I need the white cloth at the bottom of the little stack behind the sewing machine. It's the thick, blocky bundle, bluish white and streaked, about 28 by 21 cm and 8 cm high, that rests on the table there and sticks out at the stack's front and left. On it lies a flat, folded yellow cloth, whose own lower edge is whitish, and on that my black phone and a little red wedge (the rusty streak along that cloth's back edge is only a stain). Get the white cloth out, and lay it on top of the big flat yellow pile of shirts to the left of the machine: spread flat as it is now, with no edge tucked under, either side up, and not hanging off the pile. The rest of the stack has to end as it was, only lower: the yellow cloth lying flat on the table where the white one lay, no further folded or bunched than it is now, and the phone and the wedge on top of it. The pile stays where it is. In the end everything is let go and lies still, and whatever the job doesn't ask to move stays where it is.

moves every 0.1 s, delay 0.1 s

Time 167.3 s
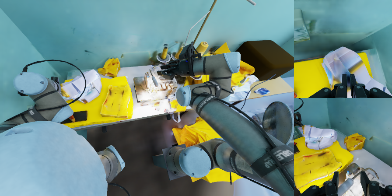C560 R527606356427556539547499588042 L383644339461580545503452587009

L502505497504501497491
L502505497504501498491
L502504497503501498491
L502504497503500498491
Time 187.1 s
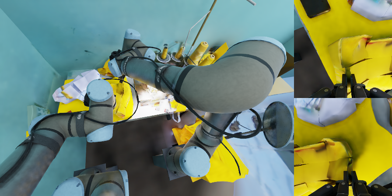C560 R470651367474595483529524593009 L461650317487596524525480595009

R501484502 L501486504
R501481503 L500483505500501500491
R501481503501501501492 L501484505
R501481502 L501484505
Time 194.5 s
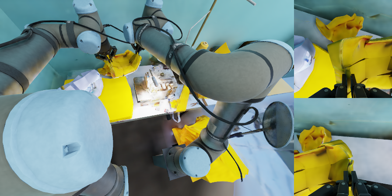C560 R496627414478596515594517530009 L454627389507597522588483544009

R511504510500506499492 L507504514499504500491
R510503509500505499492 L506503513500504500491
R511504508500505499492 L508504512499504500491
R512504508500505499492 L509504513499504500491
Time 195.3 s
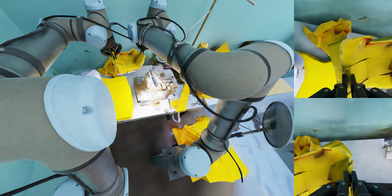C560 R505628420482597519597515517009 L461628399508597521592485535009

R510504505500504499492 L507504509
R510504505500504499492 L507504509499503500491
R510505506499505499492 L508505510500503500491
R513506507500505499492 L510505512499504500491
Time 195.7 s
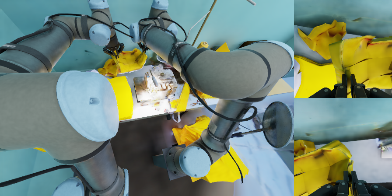C560 R509629422484597520598514511009 L463629403509598520594485532009

R513506507500506499492 L510506512499504500491
R513506506500506499492 L510505512499504500491
R512505506500506499492 L510506512500504500491
R512507507500505499492 L510507511499504501491
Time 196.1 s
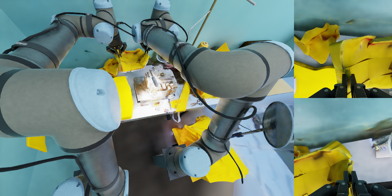C560 R513630424487597521599513504009 L467631407510598519595485528009

R511509507500506499492 L509509511499505501491
R512511506500507499492 L509510511499505501491
R511510506500507498492 L508510511499505500491
R511509505500506498492 L508509509499504500491
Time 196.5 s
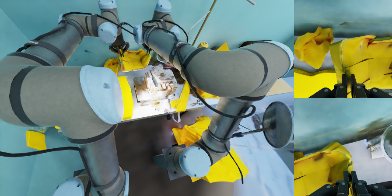C560 R517633426490597522599512496009 L471633412510598518597487522009

R509512505499503499492 L506511507
R508514505 L506513506
R508517505 L505515507
R508516504 L505515507
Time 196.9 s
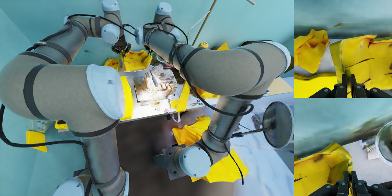C560 R520637428491597522599511494009 L473637414510598517597487520009

R506513503 L503512505
R503513502 L502512503
R501514501 L501513502
R501516501 L501515501
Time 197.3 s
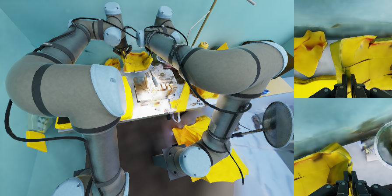C560 R522641429491597522599511494009 L474641416510598517597487520009

R502516501 L500515501
R502514501 L500514501
R501513500 L500513501
R501510500 L500510500
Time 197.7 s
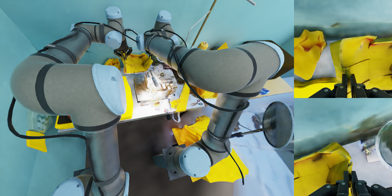C560 R522645430491597522599511494009 L474645416510598517597487520009

R501510500 L500510500
R501509501 L500510499
R500510501 L500510499
R500509500 L500509499
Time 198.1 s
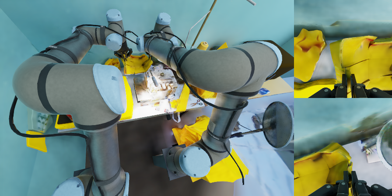C560 R522647430491597522599511494009 L474647416510598517597487520009

R501509500 L500508500
R501508500 L500508500
R500508500 L500507500
R500507500 L500507500
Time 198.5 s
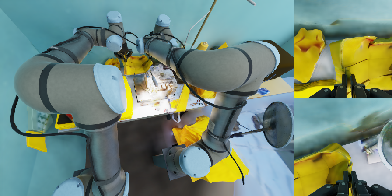C560 R522649430491597522599511494009 L474649416510598517597487520009

R500507500 L500507500
R500506500 L500507499
R501506500 L500506499
R501506500 L500506499
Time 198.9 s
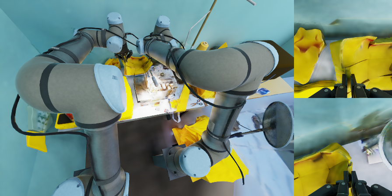C560 R522651430491597522599511494009 L474651416510598517597487520009

R501506500 L500505500
R500506500 L500506500
R500505500 L500506500
R500506500 L500506499
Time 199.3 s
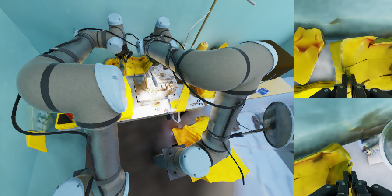C560 R522652430491597522599511494009 L474651417510598517597487520009

R500506500 L500506499
R501506500 L500506499
R501505499 L500505500
R501505499 L499505500
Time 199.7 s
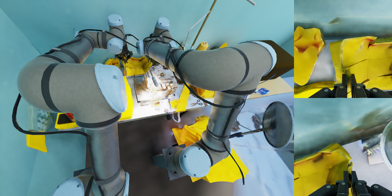C560 R522653430491597522599511494009 L474652417510598517597487520009

R500505500 L499504499
R500503500 L499504499
R500503500 L499503499
L499502500
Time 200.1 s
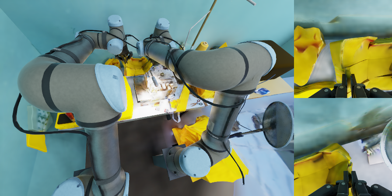C560 R522653430491597522599511494009 L474653417510598517597487520009

L500502500
hold
hold
hold
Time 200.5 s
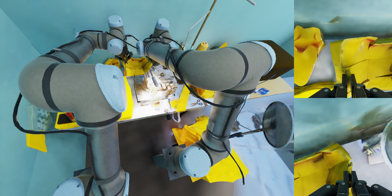C560 R522654430491597522599511494009 L474654417510598517597487520009

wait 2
R503505502500499498492 L503504497501497498491
R506509504500499496492 L507509495501493496491
R506509505500499495492 L507508495501493495491
R504510504499499495492 L505507497502494496491
R503512503499500495492 L504508497502495496491
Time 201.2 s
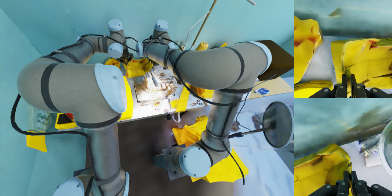C560 R524657431496598521600506495009 L477657415514597519595482527009

R503511502499500496492 L503507497501496497491
R502511501500502496492 L501507499
R501513500500503496492 L499510500501499499491
R501512500500503496492 L499512500
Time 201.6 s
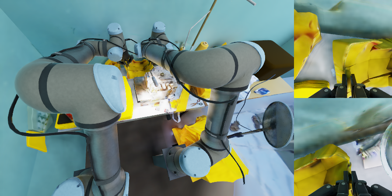C560 R525661432501598521600500493009 L478661414515597520593479530009

R502512500499503496492 L499513499
R502513501499504495492 L498513499
R501511500499504496492 L498511499
R503510501500504495492 L498511499
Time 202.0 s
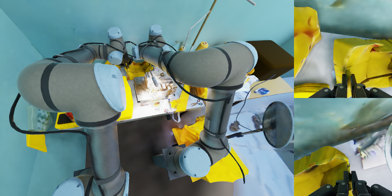C560 R526666432508598520599495488009 L477665414516597521593478530009

R504509501500504495492 L498511499
R503510501500504495492 L497511498
R503510500499503496491 L497509498
R502510500499502497491 L497509498
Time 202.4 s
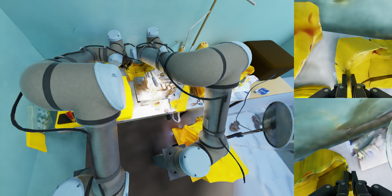C560 R527668433514597520598489484010 L476668414516596521593478530009

R502511500499502497491 L497510498
R501510499499502498491 L497508499
R500511498499502498490 L498507498
R499512498 L498507498
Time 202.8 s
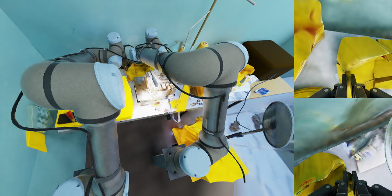C560 R529670434517597519597486481011 L475671414516596521593478530009

R499512498498501498490 L498507498
R499513498 L497507499
R498512497 L498506499
R497512498 L498506498
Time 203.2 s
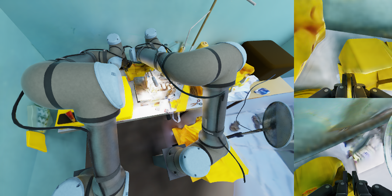C560 R530672434519596519597484480012 L475673414516596521593478530009

R496511496 L498505498
R497511497499500499490 L498505498
R496510496 L498505498
R496510497 L498505498
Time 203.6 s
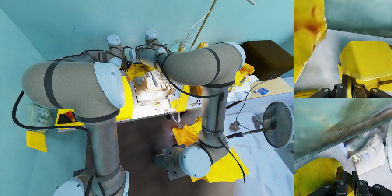C560 R530673434520596519597483480013 L474674413516596521593478530009

R496509497 L498505498
R496509497 L498505498
R496509496 L499505498
R496509497 L499505498
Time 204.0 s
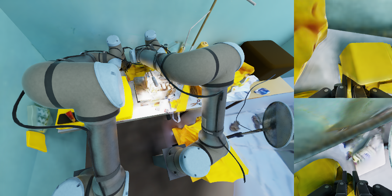C560 R530674434520596519597483480013 L474675413516596521593478530009

R497509496 L498505498
R497510496 L498505498
R497509496 L498505498
R497509496498501500490 L498505498
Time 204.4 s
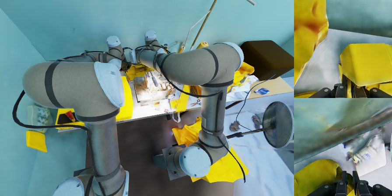C560 R531674435520596519597484480014 L474676413516596522593478530009

R497509496 L498506498
R497510496 L498506498
R497508496 L499505498
R496507496 L500503498
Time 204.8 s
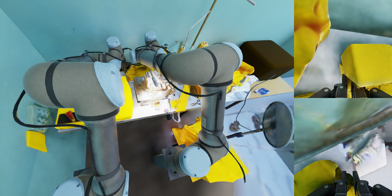C560 R531676434521596518596483479014 L473677413516596521593478530009

R496503498 L501502498
R496503498 L501501498
R497503498 L501501499
R497502498
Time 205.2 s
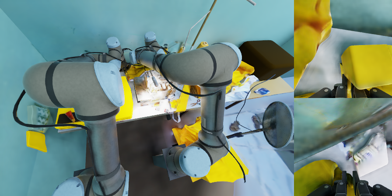C560 R531676434521596517596483479014 L473677413516597521593478530009

R497502498
R497502498
R497502498
R497502498
R497502498
R497502498
R497502498
R496501497500497500490
R495499497500494499490 L501500500500501499491
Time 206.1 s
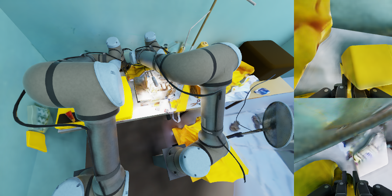C560 R531677434521596518596483479014 L473677413516597521593478531009

R494498497500492499490
R494497498499493500490 L502500500501501499491
R494497498499495500490
R494497498499496500490 L502500500501501500491
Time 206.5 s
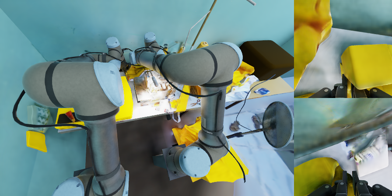C560 R530676434521596519598482488012 L473677413516596521593478530009

R494496498500496500490 L502499500
R494496498500495500490 L502499500501502499491
R494496498500496501490 L502499500
R494497498500495500490 L502499500
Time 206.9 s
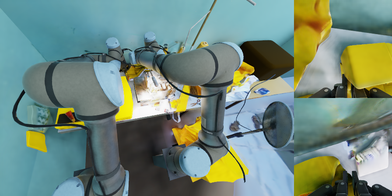C560 R530675433520596520598481492011 L473678413517596522593477528009

R494497498500494500490 L502498500
R494497498500493500490 L502498500
R494497498500495500490 L502498500
R494497498500495500490 L502498500501501500491
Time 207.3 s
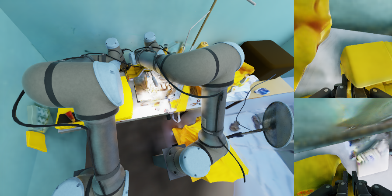C560 R529675433520596521598480499010 L473678413517596522593477528009

R494497498500494500490 L502498500
R494496498500492500490 L502498500502502499491
R495497498500495501490 L502498500
R496497499499495500491 L502497500
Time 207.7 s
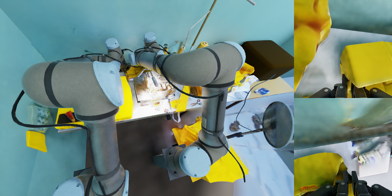C560 R528674433519596523598480506010 L473678413518596523594476526009

R496496499499495500491 L502497500
R495495499500492500491 L502497500
R496497499500495500491 L502498500
R497498499 L502498500
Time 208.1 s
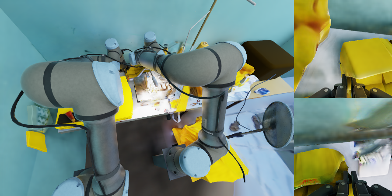C560 R528673433517596524597479513009 L473678413518596523594476526009

R497498499 L502498500
R498500499 L502498500
R498500499 L502498501
R498500499 L502497501
